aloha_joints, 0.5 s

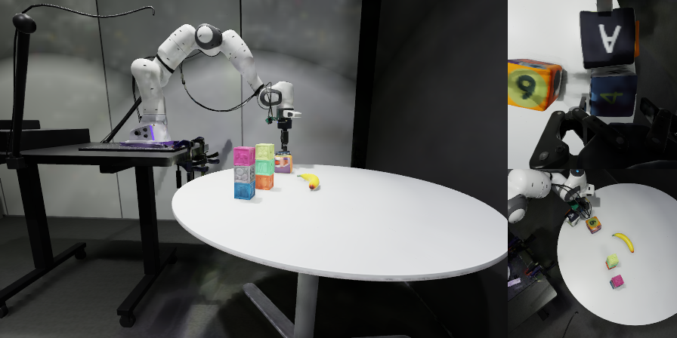R joints 3 49 1 -96 -2 144 5, 667 49 88, 0 0 -100, -2 100 0, 84. Camera 582 -1221 245, -6 98 -20, 100 6 0
[0.054, 0.855, 0.026, -1.679, -0.029, 2.514, 0.082, 1.00]

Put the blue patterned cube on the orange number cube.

[0.055, 0.847, 0.026, -1.698, -0.017, 2.523, 0.081, 1.00]
